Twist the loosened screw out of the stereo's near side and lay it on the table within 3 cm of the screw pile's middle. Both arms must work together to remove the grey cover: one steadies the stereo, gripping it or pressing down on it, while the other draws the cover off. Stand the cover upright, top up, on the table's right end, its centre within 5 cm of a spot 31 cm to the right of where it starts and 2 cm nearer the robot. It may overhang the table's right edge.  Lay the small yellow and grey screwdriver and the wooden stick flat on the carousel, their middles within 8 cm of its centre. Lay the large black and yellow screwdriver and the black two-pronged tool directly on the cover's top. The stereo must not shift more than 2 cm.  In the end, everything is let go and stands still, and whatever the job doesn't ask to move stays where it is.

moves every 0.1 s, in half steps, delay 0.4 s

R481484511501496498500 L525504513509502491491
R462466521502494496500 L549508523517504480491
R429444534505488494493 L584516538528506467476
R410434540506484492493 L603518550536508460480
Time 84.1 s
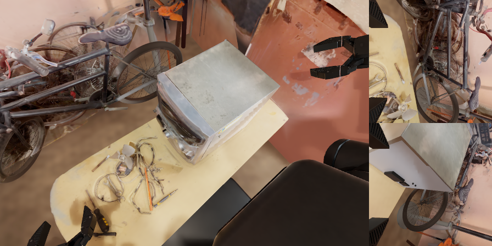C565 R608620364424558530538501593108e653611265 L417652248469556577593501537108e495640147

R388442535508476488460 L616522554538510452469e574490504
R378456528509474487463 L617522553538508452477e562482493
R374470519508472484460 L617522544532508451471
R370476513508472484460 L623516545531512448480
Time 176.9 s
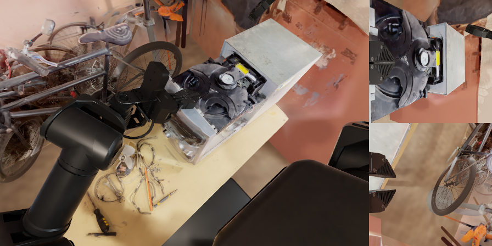C565 R570616417455587519544503590026e597529322 L515620328567553551560502420000e436604224

R470510400501438516529 L482534495494496504500
R463520387501438516520 L482534495492496503500
R459528383501440516509 L482534495491496504500
R463530396500452513500 L482534495491496504500
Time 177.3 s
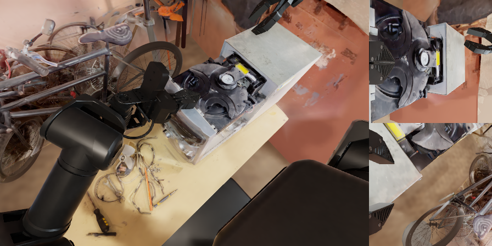C565 R566615398442581494497506600074e608530320 L515620328567553551560502420000e436604224

R469530415499462511500 L482534495491496504500
R483534453499478506500 L483534494492496503500
R495540484499492502500 L483534494494496504500
R502526496 L482534495493496505500
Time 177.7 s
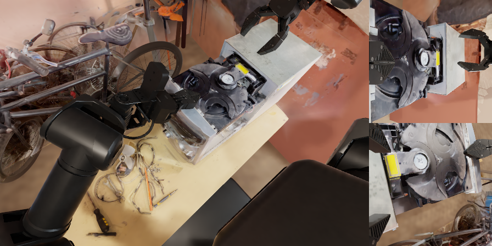C565 R559619375442575468454502589100e614535321 L515620328567553551560502420000e436604224

R501508498 L482534495491496504500
L482534495491496504500
L482534495491496504500
L483534494491496504500
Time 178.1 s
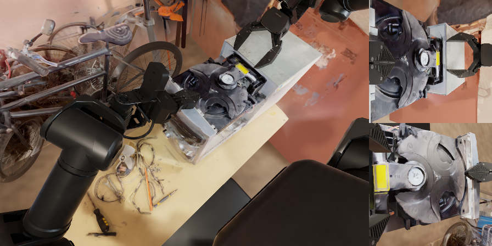C565 R556626367444572460443501582100e614539323 L515620328567553552560502420000e436604224

L483534494492496503500
L482534495492498503500
L482534495493498505500
L482534495493496505500
L482534495493496505500
L482534495491496504500
L482534495491496504500
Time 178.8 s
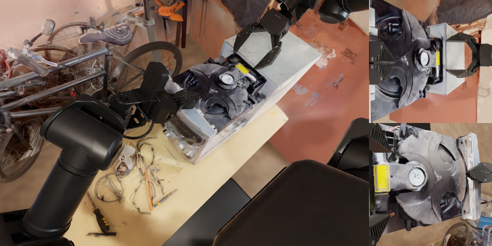C565 R556626367444572460443500582100e614539324 L515620328568553551559502420000e436604224

R500504500 L482534495491496504500
R499508502 L482534495492496503500
R499508502 L482534495494496504500
R500506500 L482534495494496504500
R502506501 L482534495491496504500
R501508503 L482534495491496504500
R501508503 L482534495491496504500
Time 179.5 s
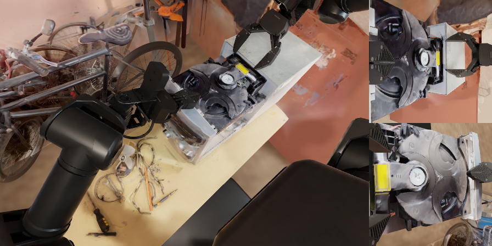C565 R556627367444573460442500582100e614540324 L515620328567553551559502420000e436604224

R505506503 L482534495493496505500
R510504503 L482534495493496505500
R510504503 L482534495491496504500
R509504505 L482534495492496503500
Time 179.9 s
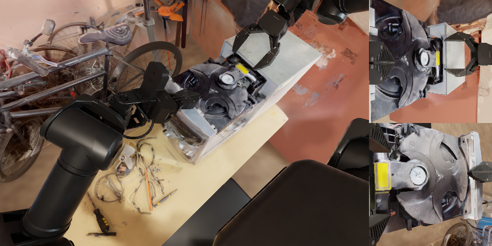C565 R556628368444572460442500582100e614540324 L515620328567553551559502420000e436604224

R509504505 L482534495492496503500
R508506502 L482534495493496505500
R508506502 L482534495493496505500
R508506502 L482534495492496503500
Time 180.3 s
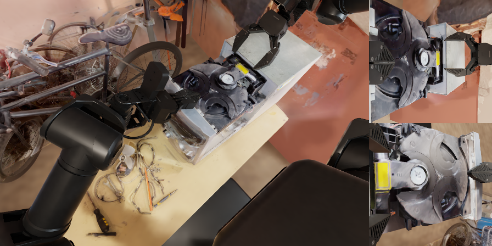C565 R556628368444572460442499581100e614541325 L515620328567553551559502420000e436604224

R508506502 L482534495492496503500
R508506502 L482534495493496505500
R508506502 L482534495493496505500
R510504503 L482534495492496503500
R512504506 L482534495492496503500
R516504508 L482534495493496505500
R516504508 L482534495493496505500
R514504507 L482534495492496503500
R514504507 L482534495492496503500
R512506506 L482534495491496504500
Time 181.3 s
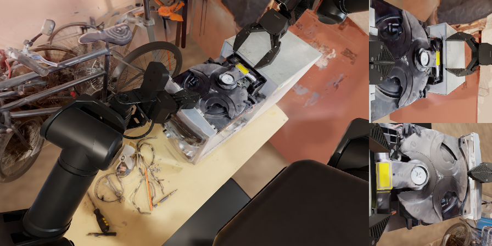C565 R556627368444572460442499581100e614541325 L515620328567553551560502420000e436604224

R511506505 L482534495493496505500
R512504506 L482534495493496505500
R514504507 L482534495492496503500
R512506506 L482534495492496503500
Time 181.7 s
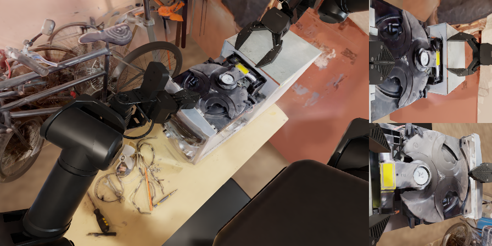C565 R558627369444572460442499581100e615542325 L515620328567553551560502420000e436604224

R513508505 L482534495493496505500
R511506501 L482534495493496505500
R511506501 L482534495492496503500
R510506503 L482534495492496503500
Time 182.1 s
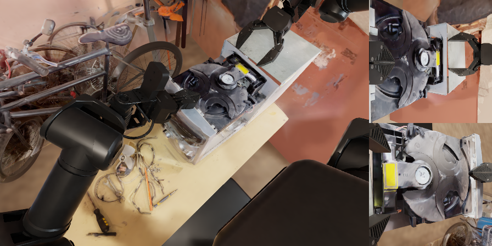C565 R559626371444572460442499581100e615543325 L515620328567553551560502420000e436604224

R508504502 L482534495491496504500
R508504502 L482534495493496505500
R507504499 L483534494493496505500
R505504498 L483534494492496503500
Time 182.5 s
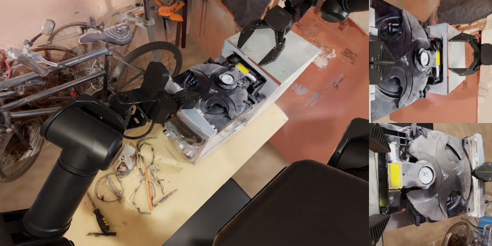C565 R561627372444573461442499582100e616543325 L515620328567553551560502420000e436604224

R504504497 L482534495492496503500
R504504497 L482534495492496503500
R504504497 L482534495491496504500
R503504499 L482534495491496504500
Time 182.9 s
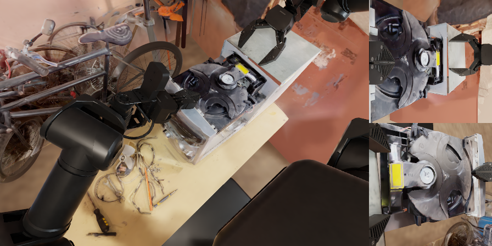C565 R561627372444573461442500582100e616544325 L515620328567553551560502420000e436604224

R503504499 L483534494492498503500
R504480504500504500495 L483534494494498504500
R504458511499510497495 L482534495493496505500
R506454546501534494465 L482534495491496504500
R510464577502554487467 L482534495491496504500
R518474583499562484460 L482534495491496504500
R517476585499562484461 L482534495491496504500
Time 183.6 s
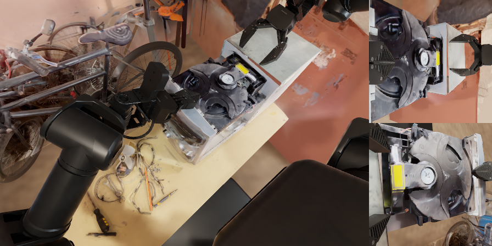C565 R562625373443573461445501583099e616542324 L515620328567553551559502420000e436604224

R518482588499562484460 L482534495492496503500
R516488593501562485462 L482534495494496504500
R515500604499562484463 L482534495494496504500
R515510613499562484475 L482534495491496504500
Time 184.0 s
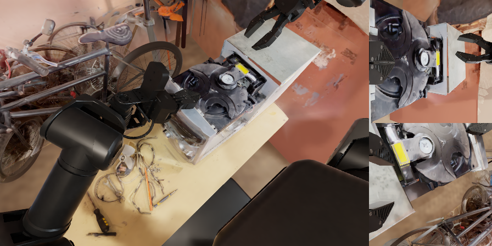C565 R565619388439578485481505598057e613533320 L515620328567553551560502420000e436604224

R511522620499556484489 L482534495491496504500
R508532621498554486500 L482534495491496504500
R507540598500542487500 L482534495493496505500
R504542572501530489500 L482534495493496505500
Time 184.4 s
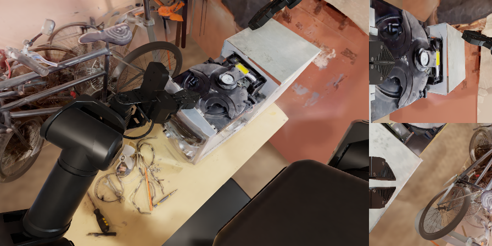C565 R569618409448584512530505595006e603529321 L515620328567553551560502420000e436604224

R504548536500516496500 L482534495491496504500
R502554505 L482534495492496503500
R505554494 L482534495494496504500
R503550490 L482534495493496505500
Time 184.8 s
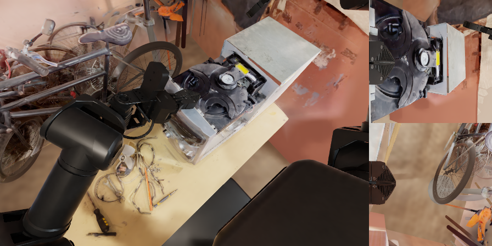C565 R572624431463589528562501578000e590540329 L515620328567553551560502420000e436604224

R500528496 L482534495491496504500
R497510496 L482534495491496504500
R496500500 L482534495491496504500
R496498500 L483534494493496505500
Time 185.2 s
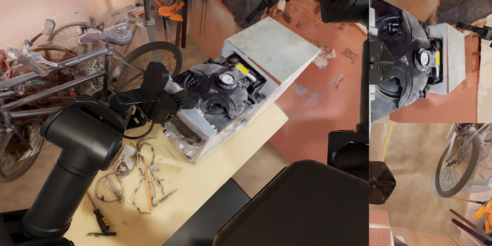C565 R573634433466589530565500576000e588547332 L515620328567553551560502420000e436604224

R496498500 L482534495494496504500
R497498501 L482534495492496503500
L482534495492496503500
L482534495491496504500
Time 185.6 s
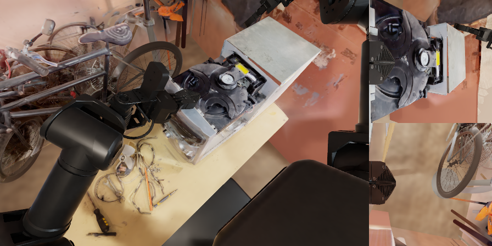C565 R573636433466589529565500576000e589548332 L515620328567553551560502420000e436604224

L482534495491496504500
R504496496 L482534495491496504500
R509494491501502498500 L483534494491496504500
R510496494 L483534494492496503500
R510500494 L482534495492498503500
R513502496 L482534495493498505500
R513504496 L482534495493496505500
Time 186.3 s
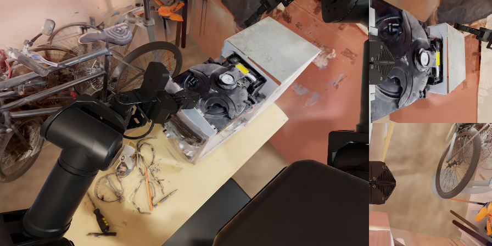C565 R573636432465589530566500575000e589547332 L515620328567553551560502420000e436604224

R516506495 L482534495493496505500
R518506496 L482534495491496504500
R519506494 L482534495491496504500
R521508495 L482534495491496504500
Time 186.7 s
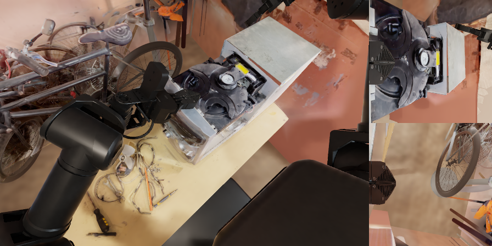C565 R574635432466589531566500575000e590545331 L515620328568553551559502420000e436604224

R521510495 L482534495492496503500
R522510493 L482534495494496504500
R522510493 L482534495493496505500
R522510491 L482534495491496504500
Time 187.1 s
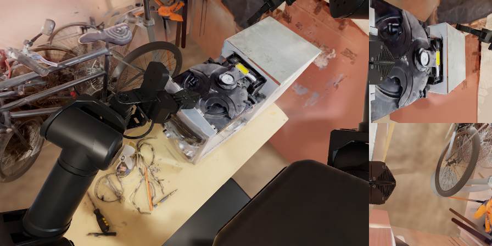C565 R575634432465588531566500575000e591545331 L515620328567553551559502420000e436604224

R521512490 L482534495491496504500
R522512491 L482534495491496504500
R521512490 L482534495494496504500
R522512491 L482534495494496504500
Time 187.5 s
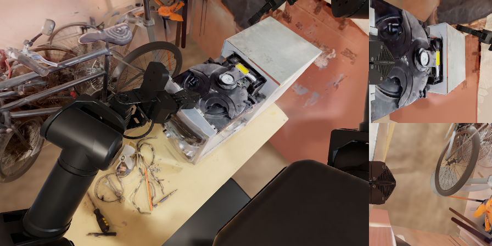C565 R577633432465588531566499575000e591544331 L515620328567553551559502420000e436604224

R522512491 L482534495491496504500
R522512491 L482534495491496504500
R520512492 L482534495491496504500
R515512492 L482534495493496505500
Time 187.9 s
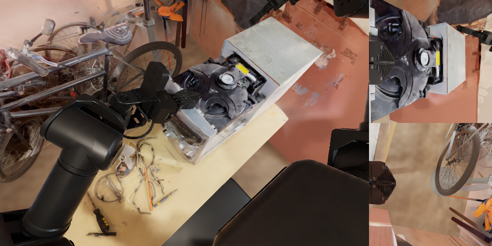C565 R578633432465588531566499575000e592544331 L515620328567553551559502420000e436604224

R513512491 L482534495494496504500
R513512491 L482534495492496503500
R513512493 L482534495491496504500
R513512493 L482534495491496504500
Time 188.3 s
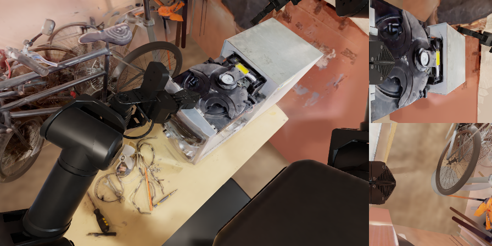C565 R580633432465588531566499575000e593544331 L515620328567553551560502420000e436604224

R510510494 L482534495491496504500
R510508494 L482534495491496504500
R507508495 L482534495493496505500
R505508494 L482534495494496504500
R504508496 L482534495494496504500
R504506496 L482534495492496503500
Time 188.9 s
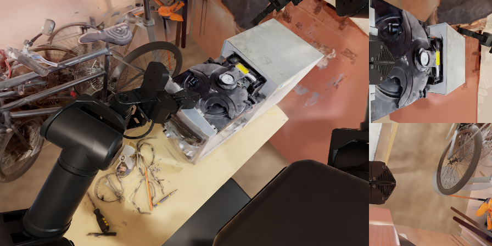C565 R580634432466589531566499575000e593544331 L515620328567553551560502420000e436604224

R504506496 L482534495491496504500
R504506496 L482534495491496504500
R496486504 L482534495491496504500
R489468512 L482534495491496504500
R492428503 L482534495491496504500
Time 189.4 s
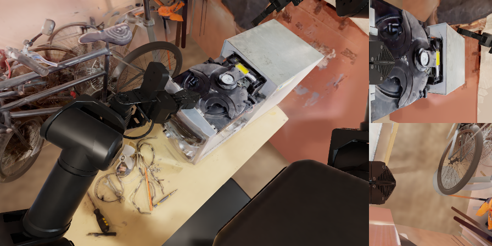C565 R581634432466589531566499575000e593544331 L515620328567553551560502420000e436604224

R492392489 L482534495494496504500
R515398449502504505500 L482534495494496504500
R534422416500508509500 L482534495491496504500
R546448391498512513500 L482534495491496504500
R547456389499512515500 L482534495491496504500
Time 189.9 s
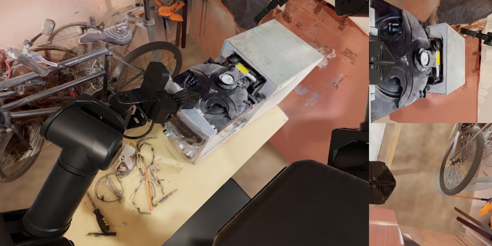C565 R582627430467590528566501575000e593541329 L515620328567553551560502420000e436604224

R549462386497512514500 L482534495494496504500
R552462389498512513500 L482534495494496504500
R552462389498512513500 L482534495491496504500
R556464389498514513500 L482534495491496504500
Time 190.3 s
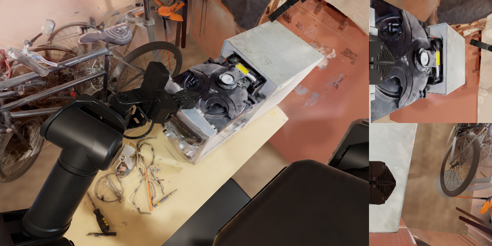C565 R590616412465589529571506570000e602522315 L515620328567553551560502420000e436604224

R551472387496520516500 L482534495491496504500
R545482386492528521500 L482534495491496504500
R526502396486540531500 L482534495491496504500
R510518409483548538500 L482534495494496504500
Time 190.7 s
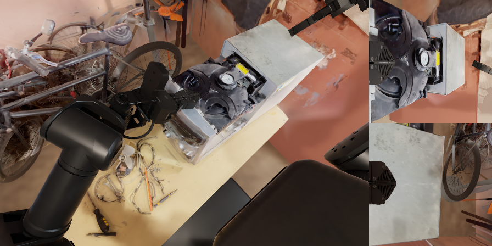C565 R601611387460587528576515563000e614510295 L515620328567553551560502420000e436604224

R497534422480550539500 L482534495494496504500
R491538437481550537500 L482534495491496504500
R485540445480550539500e538516470 L482534495491496504500
R483544449480550539500e540520473 L482534495491496504500
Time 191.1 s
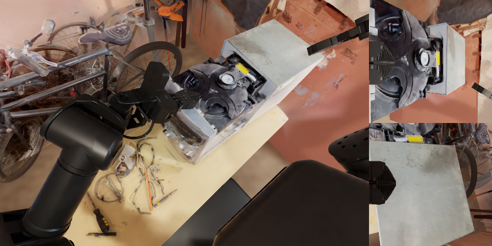C565 R608611364451582530584535541000e620506277 L515620328567553551560502420000e436604224

R481544450482550540500 L482534495492496503500
R482546451480552539500 L482534495492496503500
R479556449478550538500 L482534495493496505500
R473566446480550539500 L482534495493496505500
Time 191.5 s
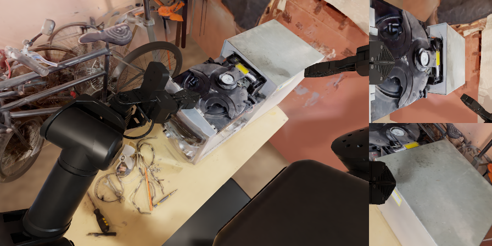C565 R606620350442572538578562503000e627508271 L515620328567553551560502420000e436604224

R463588450485540530500 L482534495492496503500
R453606456488528523500 L482534495492496503500
R444614465494514512500 L482534495491496504500
R444616474498504504500 L482534495493496505500
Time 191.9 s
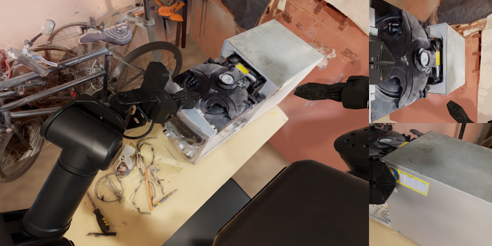C565 R601631339439561550552579467000e635514270 L515620328567553551560502420000e436604224

R440614476 L482534495493496505500
R442614477e534646580 L482534495492496503500
R453592483e516624562 L482534495492496503500
R464572491 L482534495493496505500
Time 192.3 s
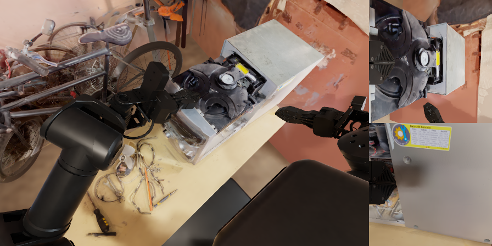C565 R591653331440557556536582455000e648531279 L515620328567553551560502420000e436604224

R487540500 L482534495493496505500
R498512504 L482534495492496503500
R509502509 L482534495492496503500
R509500509 L482534495493496505500
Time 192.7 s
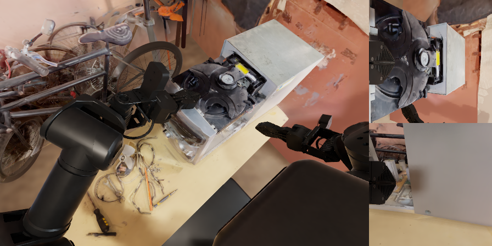C565 R580674326439557556535582454000e654556294 L515620328567553551560502420000e436604224

R509500509 L482534495493496505500
R508500511 L482534495492496503500
R507500508 L482534495492496503500
R504500504 L482534495491496504500
L482534495493496505500
L482534495494496504500
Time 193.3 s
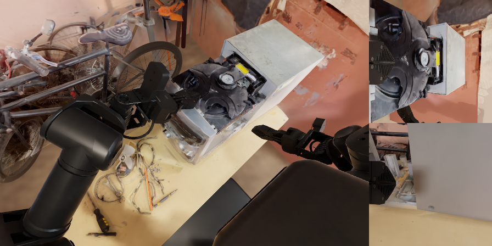C565 R579677325439557555535582454000e653562297 L515620328567553551560502420000e436604224

L482534495492496503500
L483534494491496504500
L482534495491496504500
L482534495493496505500
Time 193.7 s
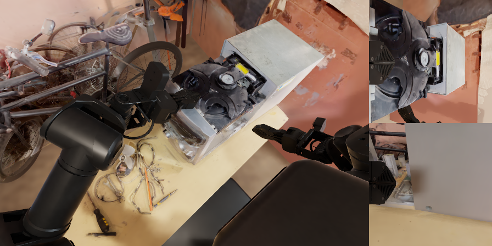C565 R579677326440557556535582455000e653562297 L515620328567553551560502420000e436604224

R494514504496496503500 L482534495493498505500
R489530508494492504500 L483534494491498504500
R483544512494488504500 L482534495492496503500
R478550512493488505500 L482534495492496503500
R479546510495488506500 L482534495492496503500
R482538509496490504500 L482534495491496504500
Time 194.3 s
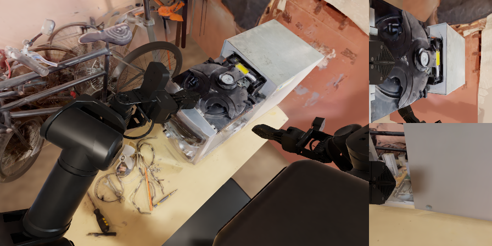C565 R579679326438557554535581454000e653563298 L515620328567553551559502420000e436604224

R489520504496494503500 L482534495491496504500
R494506499 L482534495494496504500
R496502498 L482534495494496504500
R496502498 L482534495491496504500
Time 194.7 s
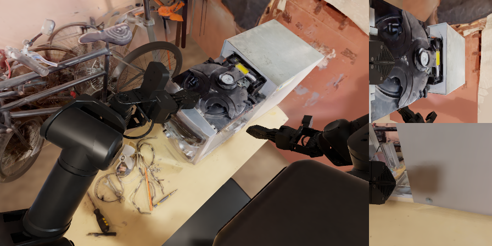C565 R576688328432557546536581453000e651569302 L515620328567553551559502420000e436604224

R497502496 L482534495491496504500
R497500496 L482534495491496504500
L482534495493496505500
L482534495494496504500
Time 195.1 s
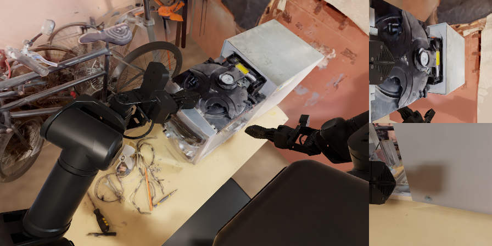C565 R575690329431557545536580453000e650570304 L515620328567553551559502420000e436604224

R494502504 L482534495492496503500
R490504511 L482534495491496504500
R489504517 L482534495491496504500
R491504518 L482534495491496504500
R489504517 L482534495493496505500
R489504517 L482534495493496505500
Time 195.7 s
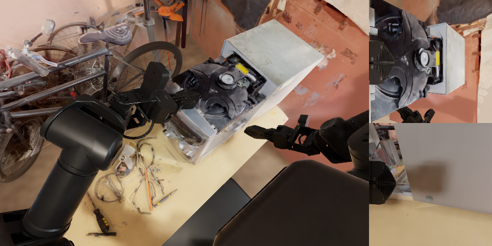C565 R574690329431557544536580453000e650571304 L515620328567553551559502420000e436604224

R494502517 L482534495492496503500
R498502517 L482534495492496503500
R505502516 L482534495491496504500
R507500513 L482534495493496505500
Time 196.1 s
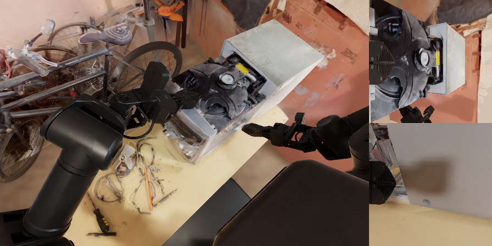C565 R572691332431557544536580453000e649572305 L515620328567553551560502420000e436604224

R507500508 L482534495494496504500
R509498509 L482534495492496503500
R511498510 L482534495491496504500
R512500511 L482534495491496504500
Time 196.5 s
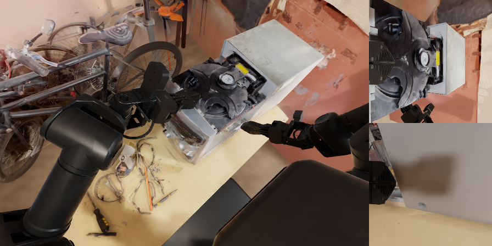C565 R572691335431557544536580453000e649573305 L515620328567553551560502420000e436604224

R511500510e509500487 L482534495491496504500
R509500509e509500487 L482534495493496505500
R509498513 L482534495493496505500
R510498512 L482534495494496504500
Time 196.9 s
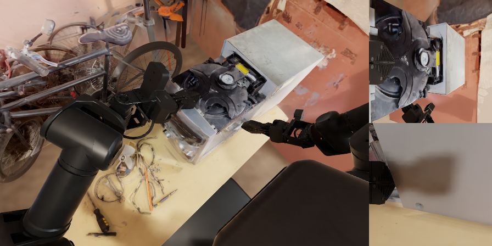C565 R573691336431557544536580453000e649572305 L515620328567553551560502420000e436604224

R511498510 L482534495492496503500
R511500510 L482534495491496504500
R512500511 L482534495491496504500
R511498510 L482534495491496504500
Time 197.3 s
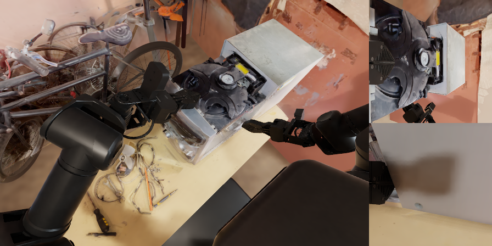C565 R574691336430557544536580452000e650572304 L515620328567553551560502420000e436604224

R510498512 L482534495492496503500
R510498512 L482534495494496504500
R512500513 L482534495493496505500
R512500511 L482534495491496504500
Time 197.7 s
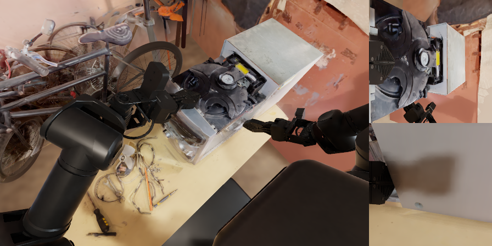C565 R575692337431557544536580452000e651572303 L515620328567553551560502420000e436604224

R509498509e508502488 L482534495491496504500
R505498507e508502488 L482534495491496504500
R505498507 L482534495493496505500
R505498507 L482534495494496504500
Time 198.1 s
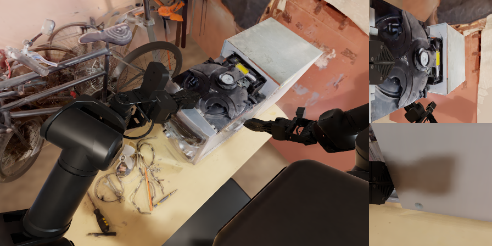C565 R576692338430557544536580452000e651572303 L515620328567553551560502420000e436604224

R506500505 L482534495492496503500
R506500505 L482534495491496504500
R504500502 L482534495491496504500
L483534494491496504500
